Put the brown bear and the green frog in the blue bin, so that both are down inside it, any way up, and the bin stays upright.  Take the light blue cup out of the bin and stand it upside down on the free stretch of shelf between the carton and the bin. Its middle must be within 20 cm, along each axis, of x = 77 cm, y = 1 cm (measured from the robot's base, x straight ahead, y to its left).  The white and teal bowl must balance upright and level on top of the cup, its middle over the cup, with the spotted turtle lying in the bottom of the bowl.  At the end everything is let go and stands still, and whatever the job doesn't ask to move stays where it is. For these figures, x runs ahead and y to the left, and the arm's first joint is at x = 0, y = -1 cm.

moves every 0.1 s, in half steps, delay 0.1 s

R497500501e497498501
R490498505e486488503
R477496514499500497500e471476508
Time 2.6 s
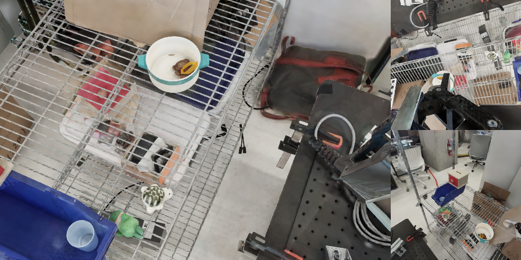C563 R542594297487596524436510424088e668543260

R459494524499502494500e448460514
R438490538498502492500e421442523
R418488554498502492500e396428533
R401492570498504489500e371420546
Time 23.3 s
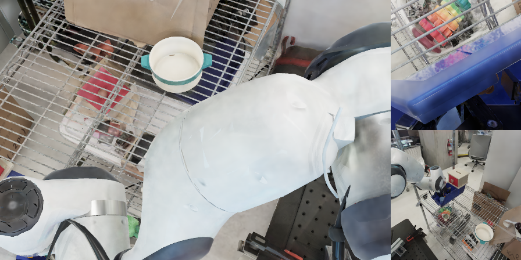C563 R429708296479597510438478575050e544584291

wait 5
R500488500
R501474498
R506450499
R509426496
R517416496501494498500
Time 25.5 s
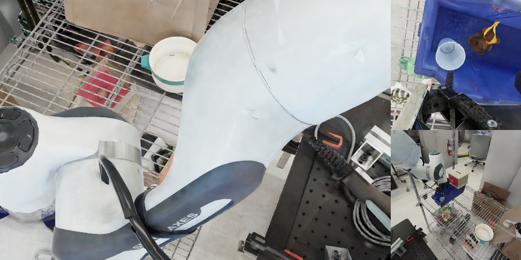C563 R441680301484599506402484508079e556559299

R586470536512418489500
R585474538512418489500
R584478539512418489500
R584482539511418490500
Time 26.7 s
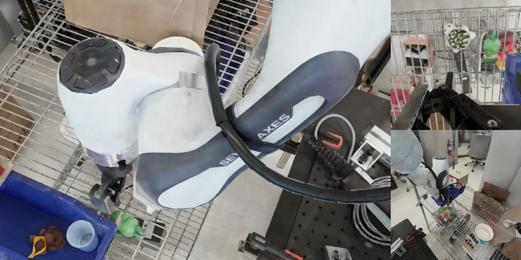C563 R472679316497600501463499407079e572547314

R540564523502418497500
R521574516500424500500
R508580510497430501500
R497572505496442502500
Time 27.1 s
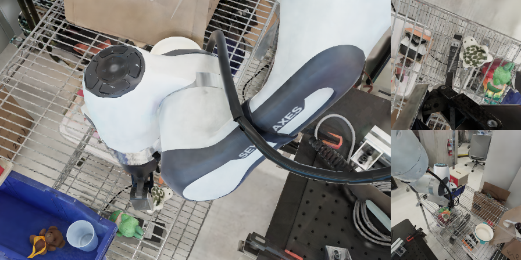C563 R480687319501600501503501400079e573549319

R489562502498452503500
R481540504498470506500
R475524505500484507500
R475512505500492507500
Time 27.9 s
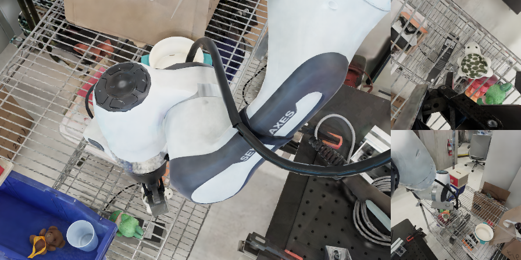C563 R481695319502600500528499404079e570554323

R488508504
R493506503
R497502501
hold
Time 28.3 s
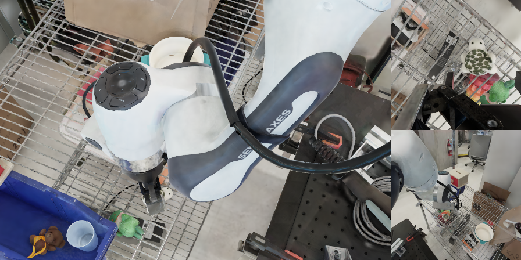C563 R479696320500600500528499404079e569555324

hold
hold
hold
hold
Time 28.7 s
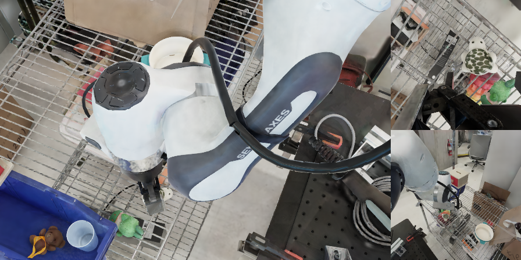C563 R479696320500600500528499404079e569555324

hold
hold
hold
hold
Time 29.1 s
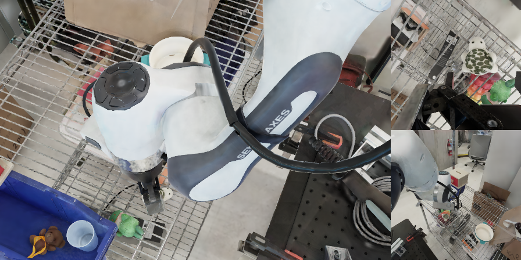C563 R479696320500600500527500404079e569555324

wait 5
R503498502
R503500502
R504500500
R504502500
R504502500
R506512502500496500500
R507522500500492500500
R506544502500484500500
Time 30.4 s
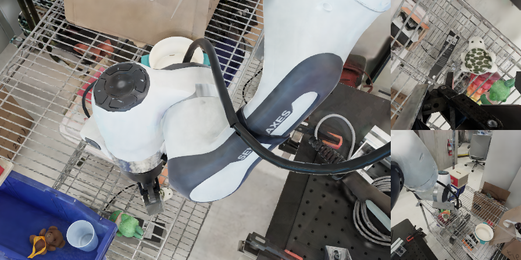C563 R479696319500600500528500404079e569555324

R501562498500478500500
R495574497497480501500
R492582495496486502500
R485576498495490504500
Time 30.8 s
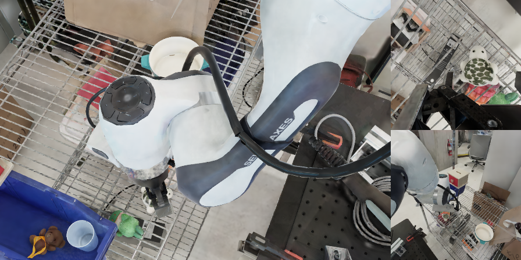C563 R482702320502600502534501406079e568557325

R478566500495492504500
R476556501495494504500
R474550500495496504500
R476538501498496503500
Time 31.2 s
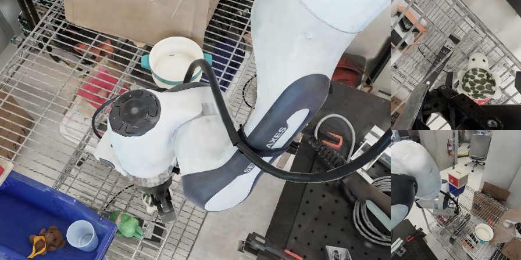C563 R483710319502600501536501407079e565562326

R476530501
R477522502
R478518500
R480516502
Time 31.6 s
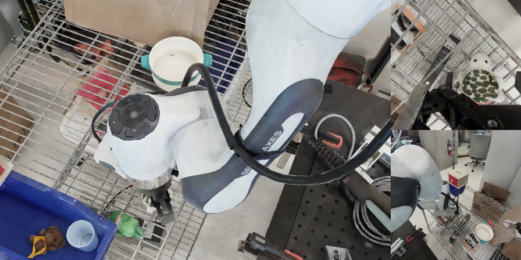C563 R483712319502600501536501407079e563564326

R480518502
R483516501
R488514500
R493510500
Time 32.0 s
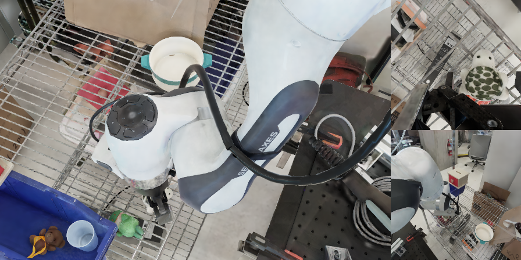C563 R481713319501600501536501407079e563565326

R497504501
hold
R500494500
R503494499
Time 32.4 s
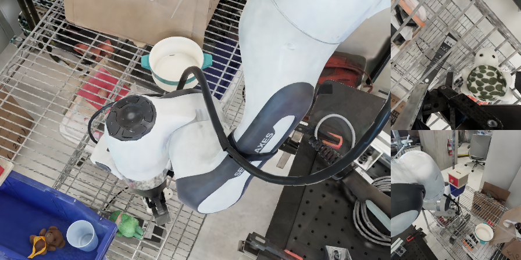C563 R480715319500600500537500407079e562567327

R503494499
R503494499
R503494499
R503494499
R503494499
R503494499
R503496499
R504496498
R506498499
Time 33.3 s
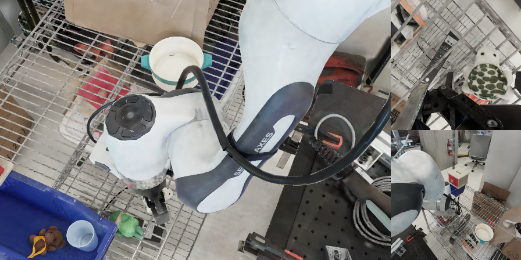C563 R479714320500600501537501407079e562567327

R507498497
R507500497
R507500497
R506500499
R504498500
R503498499
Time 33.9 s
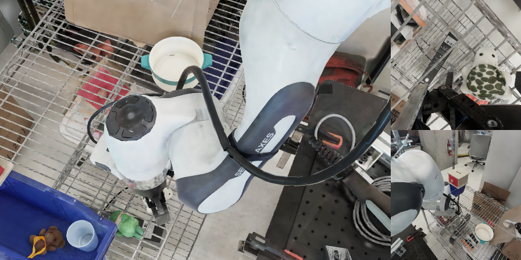C563 R480714319500600501538500407079e562567326

hold
hold
hold
hold
R500500500498502499460
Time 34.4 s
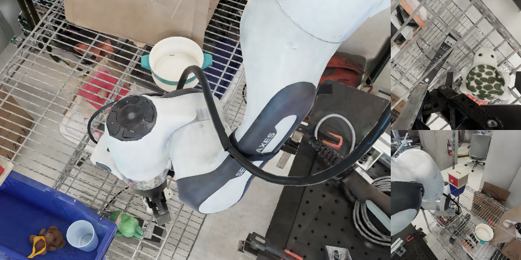C563 R480714319500600501538501407079e562566326

R500500500498502499460
R500500500498502499460
R500500500498502499460
R500500500498500499460
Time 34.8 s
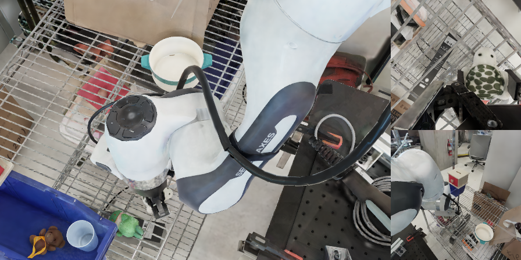C563 R480714319500600501537500407053e562566326

R500502500498500499460
R500502500500500500460
R500502500500500500460
hold
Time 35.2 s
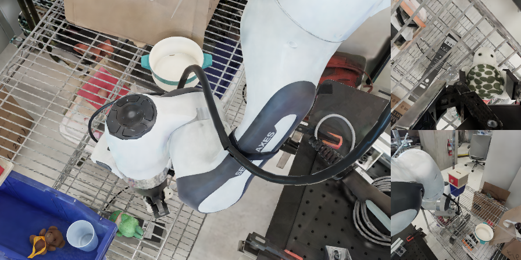C563 R480714320500600500537500407051e562566327

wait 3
R498488499
R498476499
R501452510498504499490
R503432521500510496490
R511418564500520493490
R518412602500528488490
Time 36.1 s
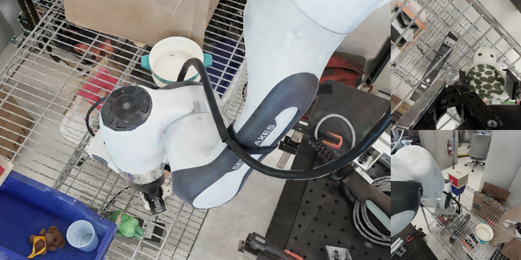C563 R480709321502600499533499406051e565564327

R523420638502536489490
R521432660501542491490
R517448667502546494490
R514460668502546497490
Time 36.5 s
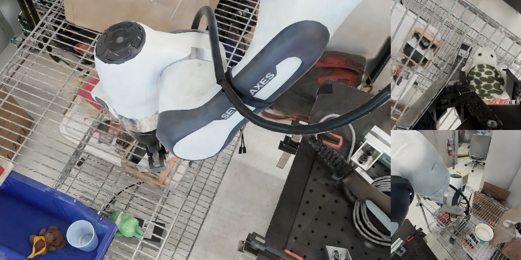C563 R484697340508600499514498401051e571558330

R513470670504548498490
R510476670506550502490
R507484671507550504490
R505490671506550509490
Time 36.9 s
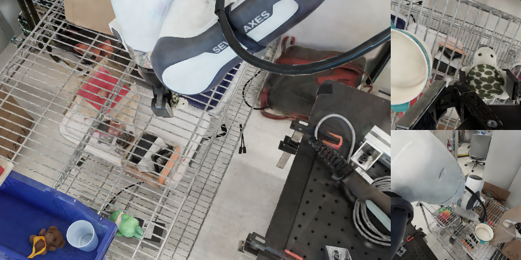C563 R488691366508600498491499400051e576558336

R502502660504546509490
R500512649502542511490
R496526618502534508490
R490538593502528508490
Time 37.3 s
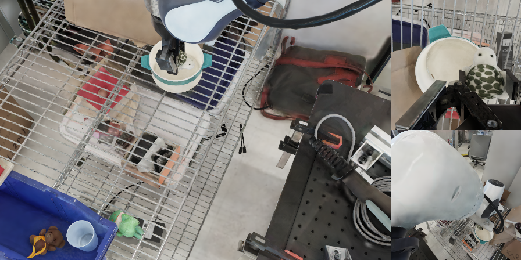C563 R491688389503600499471500404051e579561341

R485536557503520507490
R480528532502514504490
R478518519505508503490
R478512517505506503490
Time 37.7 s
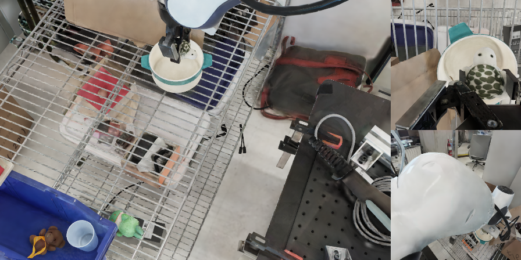C563 R492692396502600498463499407051e580565344

R479508515505506503490
R479508515505506503490
R484510514503504502490
R489510510
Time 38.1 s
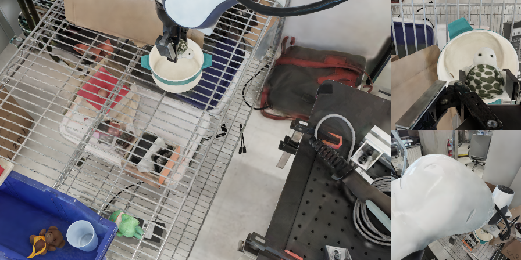C563 R491692397501600499461499408050e579566345

R495508508
R498504506
hold
hold
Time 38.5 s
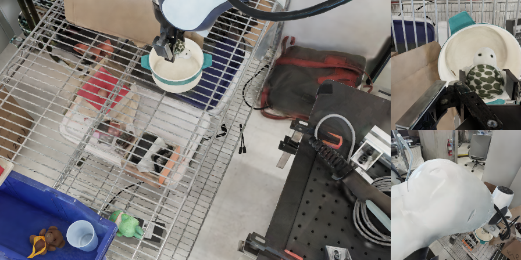C563 R489693398500600500461500408050e578568345

R501496498
R502498497
R502498497
R502498497
R502498497
R502498497
R502498497
R502498497
R502498497
R504498498
R504498498
R504498498
R504498498
R502512497
R502524497
R501550498
R500574500
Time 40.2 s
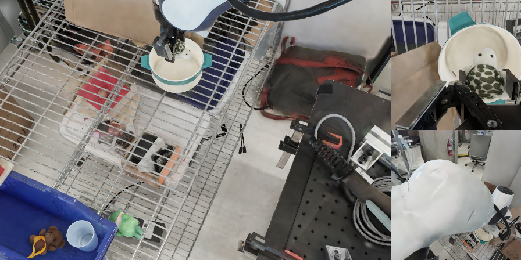C563 R490694398501600499461500408050e577568345

R498588503
R495594508
R490576512
R486556517
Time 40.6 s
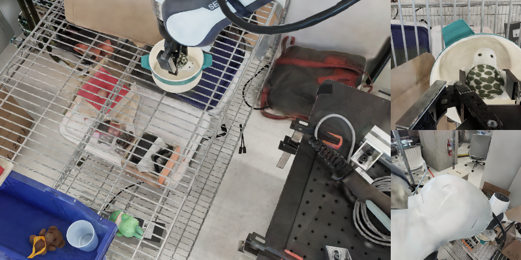C563 R491704396501600497460498408050e576573346

R485534519506498502490
R486518522507498500490
R487512520507498500490
R489510521507498500490
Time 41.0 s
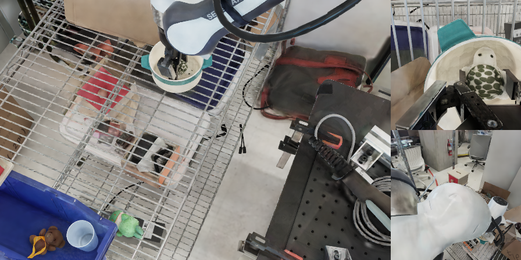C563 R491709396500600497460497408050e575576347

R491512518507498500490
R493512519507498500490
R493512515
R494510510
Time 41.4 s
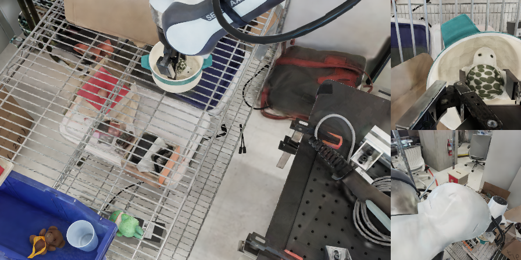C563 R490709397500600499461499408050e574577347

R496506507
R498502503
hold
hold
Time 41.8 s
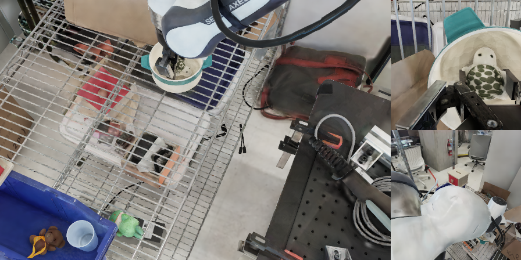C563 R489710398500600500461500408050e574578347

hold
hold
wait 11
R502498497500500500514
R502498497500500500514
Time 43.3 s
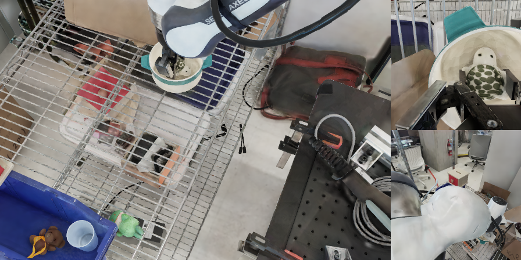C563 R489710398500600500461500408050e574578347

R502498497500500500514
R502498497500500500508
hold
hold
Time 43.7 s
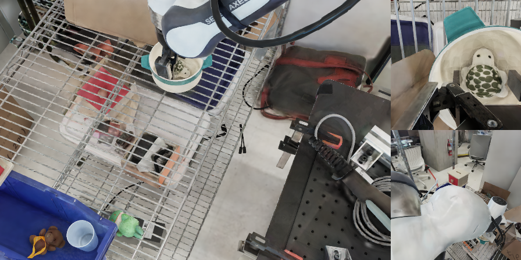C563 R489710398500600500461500408064e574578347

hold
hold
hold
hold
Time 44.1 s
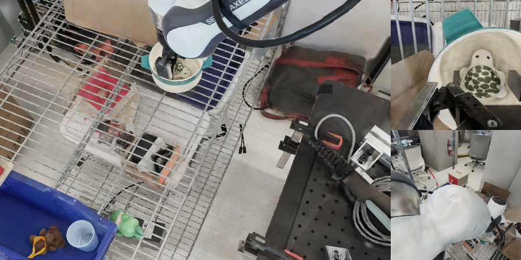C563 R489710398500600500461500408064e574577347

hold
R501488503
R501474503
R501450503
R503432499
R504408490508498498500
R505392482517496496500
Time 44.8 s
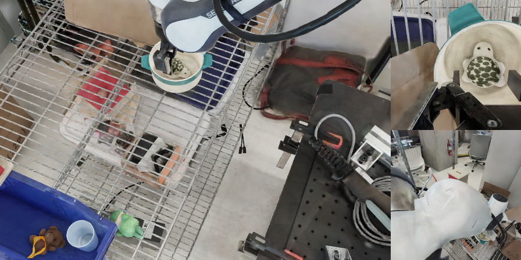C563 R488704400499600503461502408064e575573346

R493376441528492497500
R481368407537488498500
R469380371542486498463
R465394350542484498463
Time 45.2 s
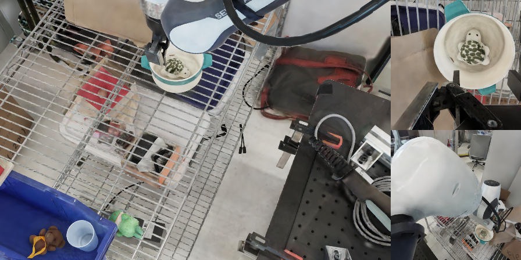C563 R484687393498599517465515408063e576561337

R462414340537484502466
R460428339533484504477
R458442343526484507487
R455452348522482510500
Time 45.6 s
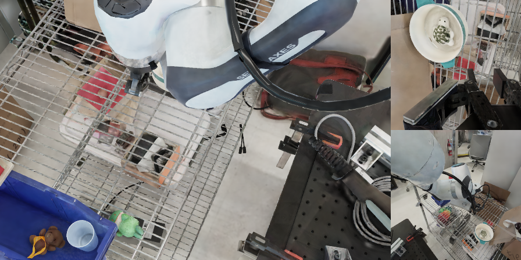C563 R476674368495594535473532409028e574548319

R449462346516482512500
R444470346509480515500
R440480345503480518500
R436486343497478519500
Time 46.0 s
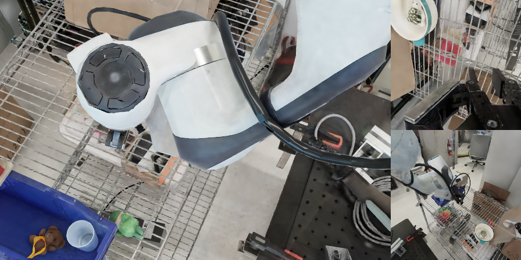C563 R468668342485590541479537410027e574543308

R435496342490478522500
R432504338485476524500
R431520340478476527500
R430536339476476527500
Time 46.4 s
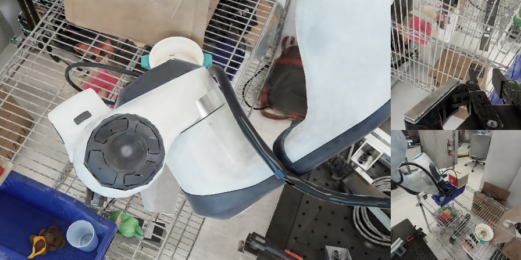C563 R459667317469589533486530406027e573542302

R433562360473476528500
R437584379474478526500
R448594422477482521500
R450594456481486519500e422584500
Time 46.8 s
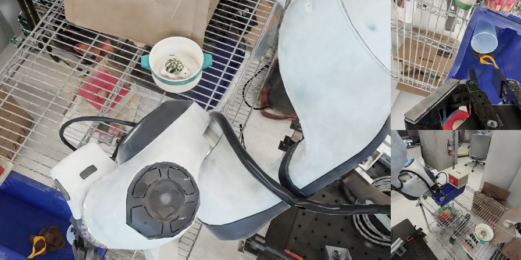C563 R454674295454587516494515401027e568546300

R452566482490492512500e438568503
R453540496495496508500
R452518500498498506500
R456504498501498506500
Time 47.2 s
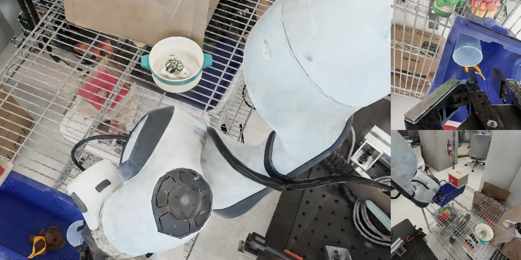C563 R453683291449586508497508400027e562552300

R461502499
R465504499
R469506500
R476506501
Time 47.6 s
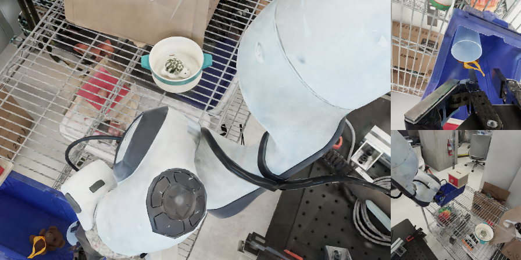C563 R450683291448585508498508400027e560554300

R485506502
R493502503
hold
R502496504
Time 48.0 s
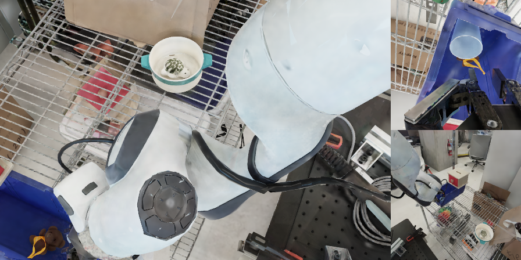C563 R447684291447585508499508400027e559556300

R503496502
R505496503
R505496503
R505496503
R505496503
R504496500
R504496500
R504496500
R504496500
R506496499
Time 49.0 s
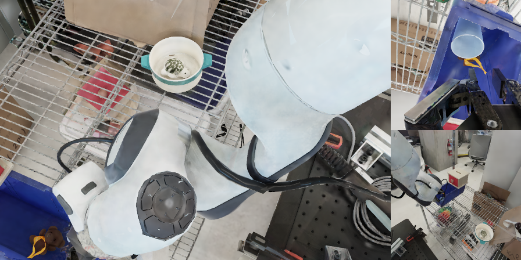C563 R447684291447585508498509400027e559556300

R506498499
R506500499
R506500499
R504502498
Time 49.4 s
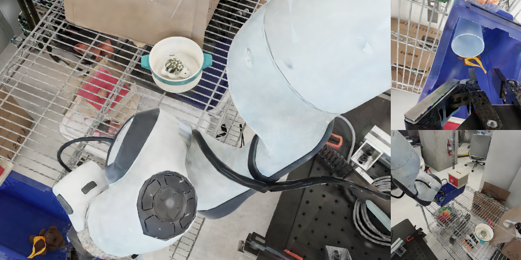C563 R447684291447585508498509400027e559556300

R503500499
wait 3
R499512502
R501522503
R501540503
